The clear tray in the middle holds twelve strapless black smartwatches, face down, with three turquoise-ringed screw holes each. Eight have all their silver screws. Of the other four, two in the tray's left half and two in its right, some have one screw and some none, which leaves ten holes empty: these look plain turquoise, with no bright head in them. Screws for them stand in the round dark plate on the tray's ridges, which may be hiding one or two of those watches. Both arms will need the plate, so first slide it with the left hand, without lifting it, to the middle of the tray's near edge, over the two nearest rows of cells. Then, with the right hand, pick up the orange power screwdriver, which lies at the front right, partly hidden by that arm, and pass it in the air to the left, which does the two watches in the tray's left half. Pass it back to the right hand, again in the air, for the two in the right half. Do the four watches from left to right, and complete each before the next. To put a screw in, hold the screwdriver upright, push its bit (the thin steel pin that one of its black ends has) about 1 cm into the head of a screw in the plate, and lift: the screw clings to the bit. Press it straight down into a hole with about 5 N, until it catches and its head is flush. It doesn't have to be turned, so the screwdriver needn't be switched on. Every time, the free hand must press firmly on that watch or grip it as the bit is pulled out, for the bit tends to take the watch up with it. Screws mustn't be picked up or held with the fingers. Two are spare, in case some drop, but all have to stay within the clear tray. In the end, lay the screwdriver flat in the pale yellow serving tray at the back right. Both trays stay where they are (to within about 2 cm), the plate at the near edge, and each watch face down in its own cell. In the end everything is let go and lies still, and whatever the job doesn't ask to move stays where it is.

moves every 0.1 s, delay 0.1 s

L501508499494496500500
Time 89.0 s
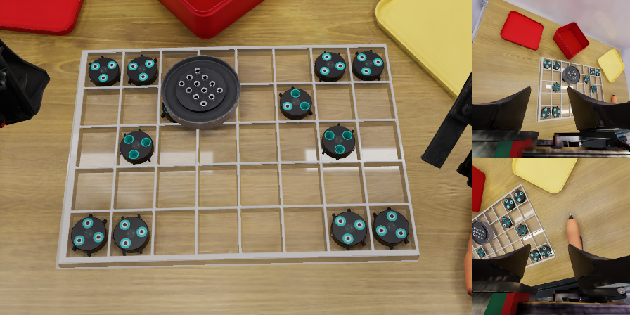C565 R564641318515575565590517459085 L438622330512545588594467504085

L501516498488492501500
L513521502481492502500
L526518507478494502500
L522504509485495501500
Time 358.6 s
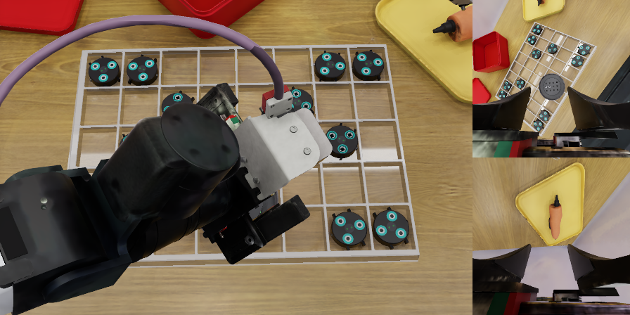C565 R586639368491596528472471592084 L502634308560557555552524418085

R497506500
R498499501
R498497501
R499497501
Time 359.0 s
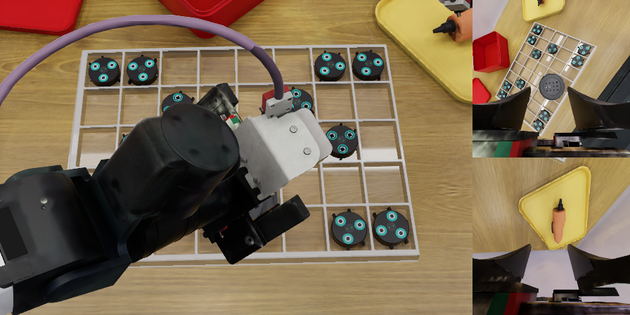C565 R586642368489596524472474592084 L502634308560557555552524418085

R500497501
R500497501
R500497501
R500497501
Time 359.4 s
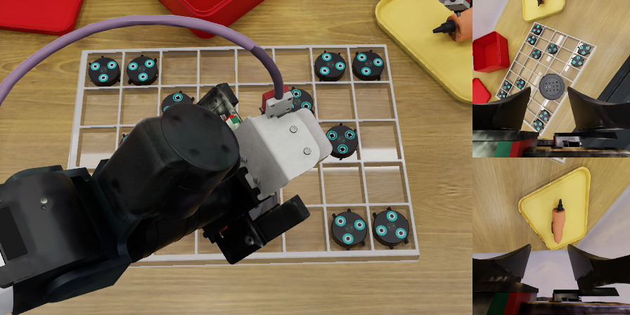C565 R586642368489596524472473592084 L502634308560557555552524418085

R500497501
R500497501
R500497501
R500497501
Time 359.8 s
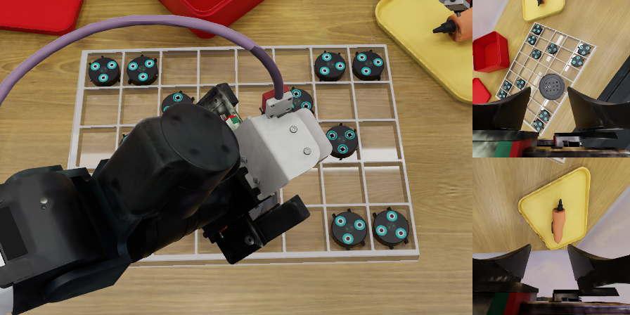C565 R586642368489596524472473592084 L502634308560557555552524418085

R500497501
R500497501
R500498501
R500498501
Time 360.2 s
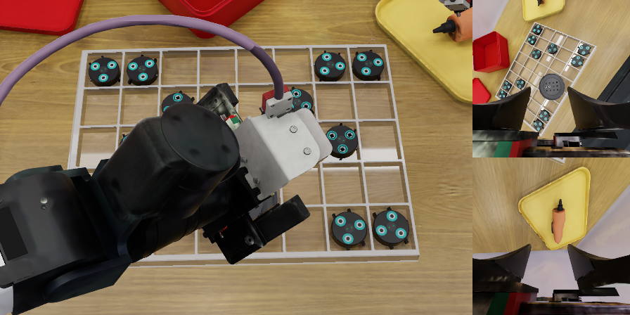C565 R586642368489596524472473592084 L502634308560557555552524418085

R500498501
R500498501
R500498501
R500498500
R500498501
R500498501
R500498501
R500498500
R500498500
done
